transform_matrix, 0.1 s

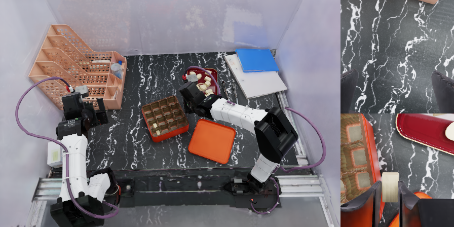R 342 -44 106, 69 15 -70, 22 -98 0, 20. L 241 365 177, 68 17 -71, 24 -97 0, 92. Camera -195 21 954, 51 2 -86, -1 -100 -3
right matrix: 0.688 0.216 0.693 0.342 0.151 -0.976 0.154 -0.044 0.710 -0.002 -0.705 0.106; gripper: 0.020
left matrix: 0.689 0.245 0.682 0.241 0.173 -0.970 0.173 0.365 0.703 -0.001 -0.711 0.177; gripper: 0.092

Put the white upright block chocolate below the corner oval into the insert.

right matrix: 0.646 0.302 0.701 0.294 0.176 -0.953 0.248 0.012 0.742 -0.037 -0.669 0.115; gripper: 0.013
left matrix: 0.690 0.243 0.682 0.241 0.171 -0.970 0.173 0.365 0.704 -0.002 -0.711 0.177
